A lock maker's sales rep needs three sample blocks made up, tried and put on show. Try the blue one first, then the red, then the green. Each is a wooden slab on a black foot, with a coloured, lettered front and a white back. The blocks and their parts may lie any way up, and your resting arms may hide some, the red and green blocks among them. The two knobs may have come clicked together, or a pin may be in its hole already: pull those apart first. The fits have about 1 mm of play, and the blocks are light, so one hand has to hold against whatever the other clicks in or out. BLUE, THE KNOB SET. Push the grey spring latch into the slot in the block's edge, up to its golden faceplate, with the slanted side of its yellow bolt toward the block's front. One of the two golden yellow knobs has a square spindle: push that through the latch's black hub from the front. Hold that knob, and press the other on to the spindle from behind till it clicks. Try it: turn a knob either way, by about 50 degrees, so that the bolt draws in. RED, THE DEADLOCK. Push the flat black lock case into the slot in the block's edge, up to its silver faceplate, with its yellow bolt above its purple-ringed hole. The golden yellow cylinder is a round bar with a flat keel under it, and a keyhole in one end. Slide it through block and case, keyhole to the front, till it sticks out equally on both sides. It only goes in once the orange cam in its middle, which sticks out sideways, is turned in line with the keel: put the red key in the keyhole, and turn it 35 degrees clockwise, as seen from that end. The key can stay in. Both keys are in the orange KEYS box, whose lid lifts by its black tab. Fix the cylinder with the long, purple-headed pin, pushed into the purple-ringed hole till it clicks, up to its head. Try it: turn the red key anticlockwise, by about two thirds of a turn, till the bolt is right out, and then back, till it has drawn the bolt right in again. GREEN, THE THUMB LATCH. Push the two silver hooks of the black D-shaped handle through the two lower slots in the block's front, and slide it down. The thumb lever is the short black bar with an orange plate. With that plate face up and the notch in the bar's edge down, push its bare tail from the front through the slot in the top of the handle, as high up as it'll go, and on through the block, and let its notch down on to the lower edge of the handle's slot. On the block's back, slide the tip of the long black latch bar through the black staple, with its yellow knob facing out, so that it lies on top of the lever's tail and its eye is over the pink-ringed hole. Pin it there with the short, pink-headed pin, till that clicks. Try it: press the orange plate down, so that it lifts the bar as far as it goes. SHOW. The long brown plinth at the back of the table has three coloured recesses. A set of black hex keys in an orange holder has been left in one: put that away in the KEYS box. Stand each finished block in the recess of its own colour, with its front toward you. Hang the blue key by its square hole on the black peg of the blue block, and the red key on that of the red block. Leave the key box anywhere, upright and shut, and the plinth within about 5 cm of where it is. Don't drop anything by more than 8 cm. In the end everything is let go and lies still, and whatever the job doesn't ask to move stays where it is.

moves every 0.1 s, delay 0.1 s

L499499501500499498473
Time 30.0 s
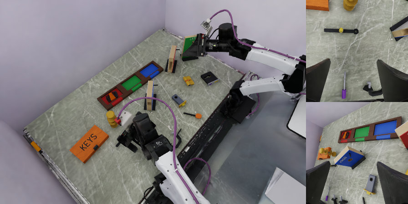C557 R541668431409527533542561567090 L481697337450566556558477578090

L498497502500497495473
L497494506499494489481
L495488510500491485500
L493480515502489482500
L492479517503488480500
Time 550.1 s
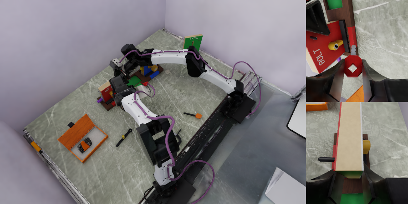C557 R448712410429535439432490573030 L464705386499579561549554432032

R500501498498499503490
R501502499498499503490
R501503500498499504490
R501504501497499503490
R501505500497498503490
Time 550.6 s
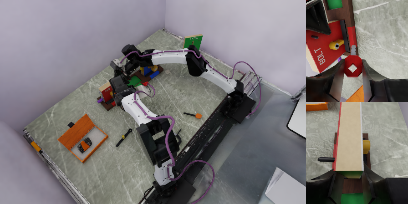C557 R449712410428534439433489573030 L464705386499579561549554432032

R501505499497498502490
R501504497497498502490
R501504497498498502490
R500504497498498501490
R500503498
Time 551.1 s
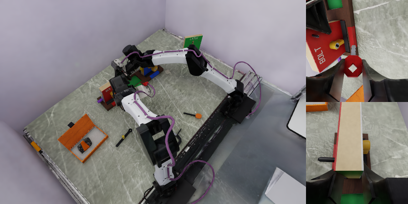C557 R449713410428532439433489573030 L464705386499579561549554432032

R500503498
R500503497
R500503496
R500503497
R500503498
R500503498
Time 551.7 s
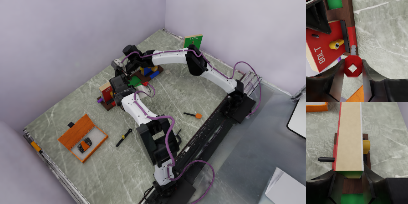C557 R449713410428532439433489574030 L464705386499579561549554432032

R500503497
R500503497
R500503498
R500503499
R500502499
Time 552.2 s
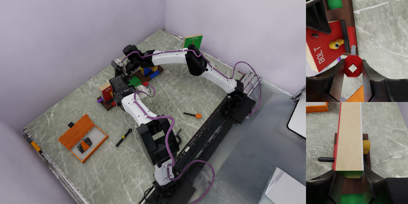C557 R449713411428531438433490573030 L464705386499579561549554432032

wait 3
R500501497
R500500494
R499500492501499500490
R499498490501499499490
R498497488502498499490
R497496486502498498490
R497496484502498498490
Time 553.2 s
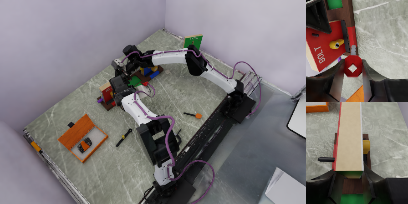C557 R449713411428531438432490573030 L464705386499579561549554432032

R497495483502498498490
R498495484
R498496484
R499496485
R499496486
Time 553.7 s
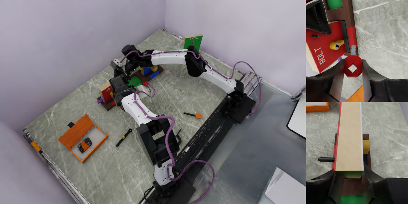C557 R449713410429532437432491572030 L464705386499579561549554432032

R500498487501499500490
R501498488
R502500489500500501490
R503501488
R503501488
R503501488500500499490
R502501488
R502501488
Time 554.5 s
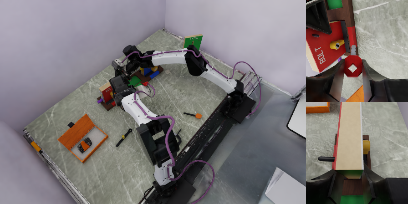C557 R449713410428529437432489572030 L464705386499579561549554432032

R502501488
R502501488
R502501489
R502501489
R502502490
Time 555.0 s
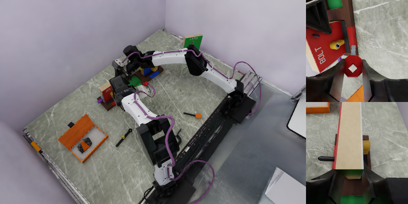C557 R449713410428529437432489572030 L464705386499579561549554432032

R502502490
R502502491
R502502491
R502502492
R502502492
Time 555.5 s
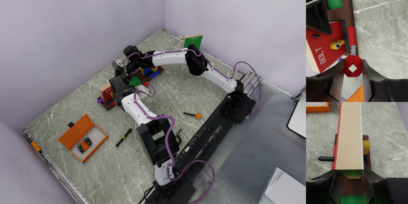C557 R449713410428530438432487572030 L464705386499579561549554432032

R502502492
R502502492
R502502492
R502502492
R502502492
R502502492
R502502492
R502500492
R502499493
R501496494499499498490
R501492495
R501488497500500499490
R501484498
R501482500
R500481502499499498490
R500483503498499498490
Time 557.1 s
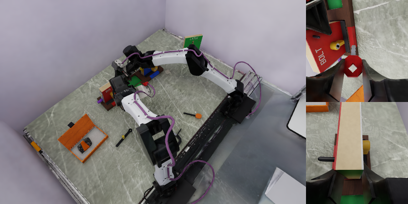C557 R449712410428532439433487573030 L464705386499579561549554432032

R500485504497498498490
R500490506496497500490
R500495507496497501490
R499500508496497502490
R497502512498498504490
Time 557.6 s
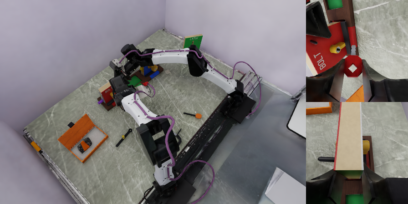C557 R450710406430536438432492573030 L464705386499579561549554432032

R495503518499499506490
R494505522500500506490
R493505523500500507490
R493506523500500507490
R493506523500500507490
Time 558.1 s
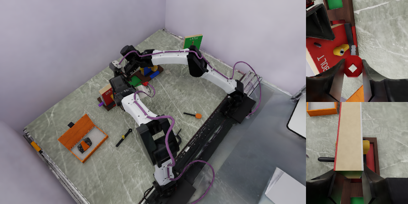C557 R451710404432536437430494572030 L464705386499579561549554432032

R493505524500500507490
R493505524501501507490
R493505524501501507490
R493504523501501506490
R493503520502502505490
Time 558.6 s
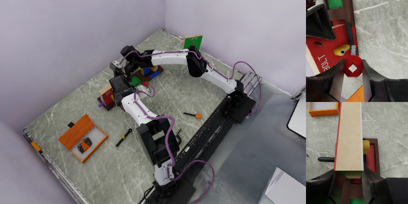C557 R450711404433533434429495570030 L464705386499579561549554432032

R494502518503504504490
R494501516504505502490
R494501515505505502490
R495501514504505502490
R496501512504504502490
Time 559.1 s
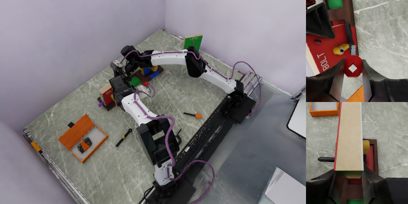C557 R450711405433531432428494569030 L464705386499579561549554432032

R497501511503504501490
R499501506
R501502501
R501502499
R502502499
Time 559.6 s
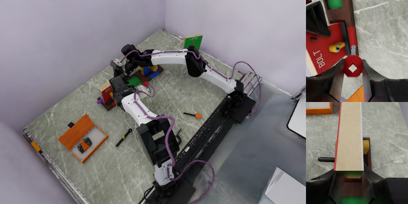C557 R449711409430531436430490571030 L464705386499579561549554432032

R501502499
R502502499
R501502499
R501502499
R501502499
R501502499
R501502499
R501500499
R501499499
R501495500
R501492500500500500490
R501490502
R501488504501500499490
R501488508
R501489510502501499490
R502489507
R502488506500497502490
R502490505499497502490
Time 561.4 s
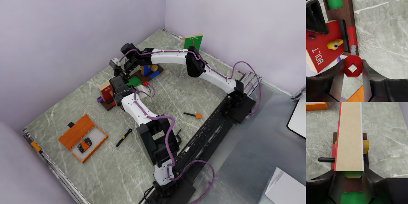C557 R448711411429536439433490573030 L464705386499579561549554432032

R502492505499497502490
R503495505499497503490
R503497505499497503490
R503499505499497502490
R503501505499497502490
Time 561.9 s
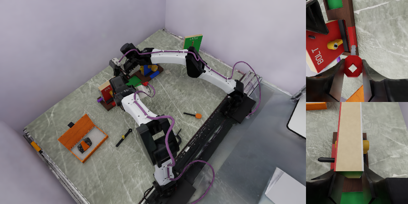C557 R448711411429536439432489573030 L464705386499579561549554432032

R503501505498498502490
R503502505498498502490
R503502505498498502490
R504500504
R504499503
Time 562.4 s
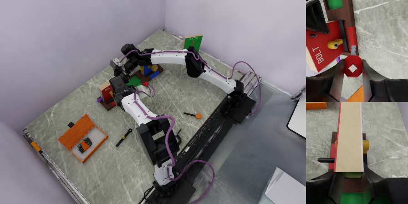C557 R448712412429534438432487572030 L464705386499579561549554432032

R504499503
R504498502
R504498502
R504498502
R504498502
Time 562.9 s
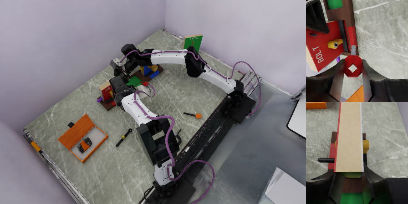C557 R448712412429533438431487571030 L464705386499579561549554432032

R504498502
R504498502
R504498502
R504498501
R503498501
R503498501
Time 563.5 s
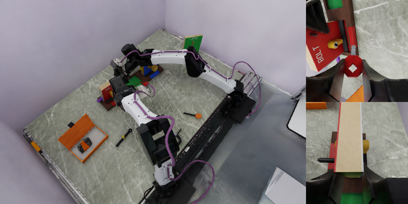C557 R448713412429533438431487571030 L464705386499579561549554432032

R503498501
R503498501
R503498501
R503498498
R503498495499499498490
R503498493499499497490
R503498491499500497490
R502497488500500497490
R502496486500500497490
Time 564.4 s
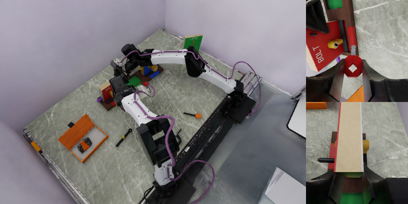C557 R448713412429533438431487571030 L464705386499579561549554432032

R502496484499500496490
R502497482499499496490
R502497482499499497490
R502497481498499497490
R502497482498498497490
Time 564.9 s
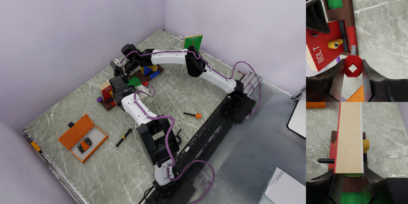C557 R448713412428535440433487573030 L464705386499579561549554432032

R502498483498498497490
R502499486497498498490
R502499488497498498490
R503501489496498499490
R504502489496498499490
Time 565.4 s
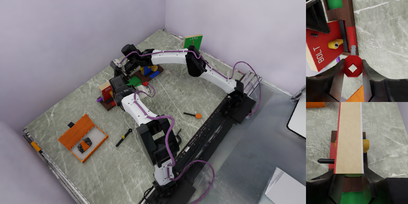C557 R448713411428536441433486573030 L464705386499579561549554432032

R504503490495498499490
R503503490495498499490
R503503490495498498490
R503503490495498498490
R503503490496497498490
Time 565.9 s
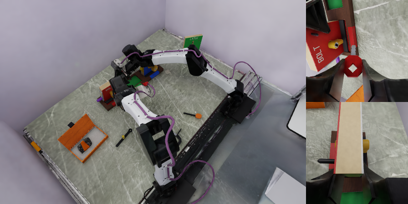C557 R449713411427534441434486573030 L464705386499579561549554432032

R503503489496497498490
R503503489496497498490
R503503490496497498490
R503503490496497498490
R503503491497497499490
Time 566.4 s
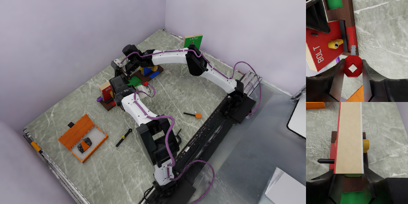C557 R449713411427534441434487574030 L464705386499579561549554432032

R503503491497497499490
R502503491498497499490
R502503491498498499490
R502503492498498499490
R501503493
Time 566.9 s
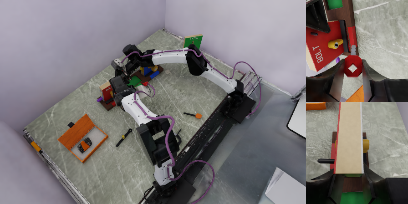C557 R449713411427533440434488574030 L464705386499579561549554432032

R501503496
R499502498
R499502498
R499502498
R499502498
R499502498
R499502498
R499502499
R499502499
R499501499
R499502499
R499501496501499500490
R499501493
R498500491502498499490
R497499489502498498490
R497498487503498497490
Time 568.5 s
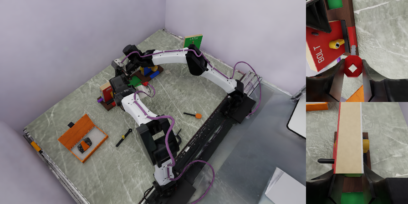C557 R449713411428534439433490574030 L464705386499579561549554432032

R497497485503497497490
R497496484503497498490
R497496484502498498490
R497496484
R497496484
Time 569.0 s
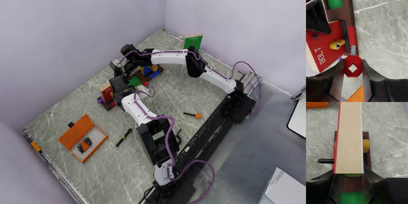C557 R449713410430538439432490573030 L464705386499579561549554432032

R498497486
R498498486
R499499488
R500500489500499500490
R501501489499499501490
R502502489
R502502488
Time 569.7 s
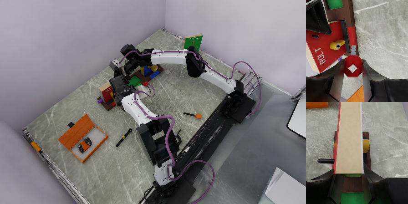C557 R449713410430537440432489573030 L464705386499579561549554432032

R502502489499499501490
R502502489
R502502489
R501502489
R501502488
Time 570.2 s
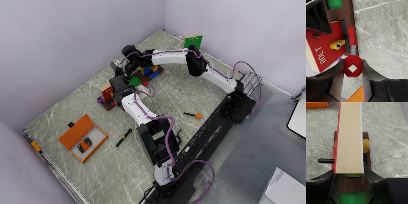C557 R449713410429536440433488573030 L464705386499579561549554432032

R501502488
R502502488
R501502489
R501502489
R501502489
R501502489
